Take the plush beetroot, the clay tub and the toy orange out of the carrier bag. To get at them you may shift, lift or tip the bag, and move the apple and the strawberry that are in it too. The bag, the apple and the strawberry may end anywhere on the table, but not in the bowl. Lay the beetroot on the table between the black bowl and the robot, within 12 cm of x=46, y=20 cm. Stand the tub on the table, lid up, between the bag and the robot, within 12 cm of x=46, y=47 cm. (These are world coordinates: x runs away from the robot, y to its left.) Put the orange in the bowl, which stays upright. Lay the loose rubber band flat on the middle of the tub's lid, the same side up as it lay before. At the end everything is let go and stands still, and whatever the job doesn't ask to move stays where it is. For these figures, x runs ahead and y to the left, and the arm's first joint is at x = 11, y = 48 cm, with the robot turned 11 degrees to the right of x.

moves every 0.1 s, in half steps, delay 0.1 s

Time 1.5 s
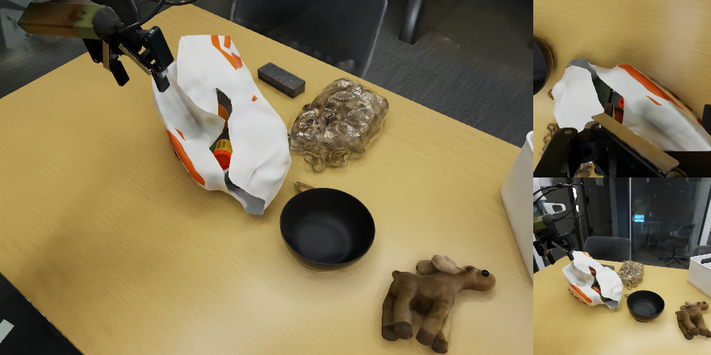C549 R450620402522598496412521542081e382541298

R480500561490468486495
R476504569488466486500
R474506573487460484500
R482502559490468486500
R476508567490466486500
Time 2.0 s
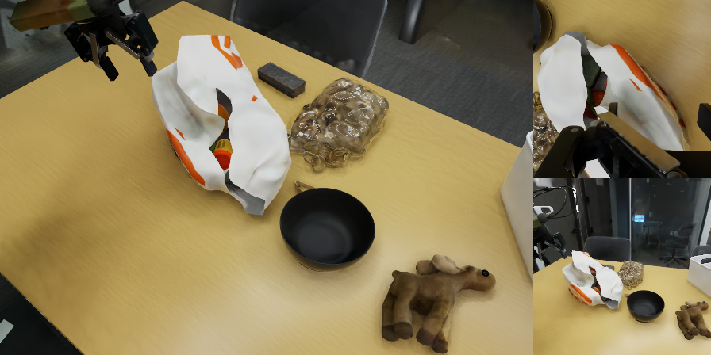C549 R444622412531595494407531521075e384541304

R472510573488464486500
R478508567490468488500
R472514573490468486493
R473516575490466486493
R472516573490468486495
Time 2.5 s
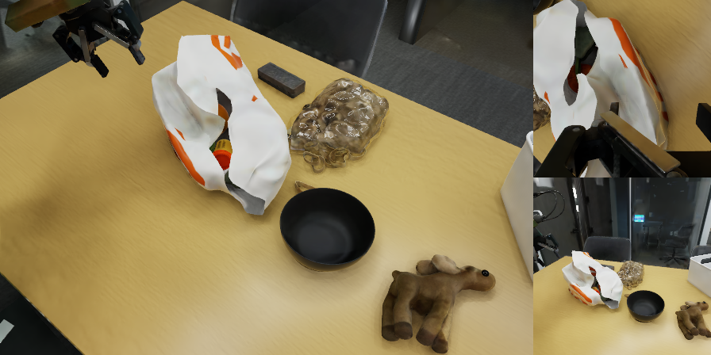C549 R437626422539592494408539501071e387541311

R474516569490470488500
R480514561492474490500
R486512555492478492500
R490508546494480492500
R495502536496484494500
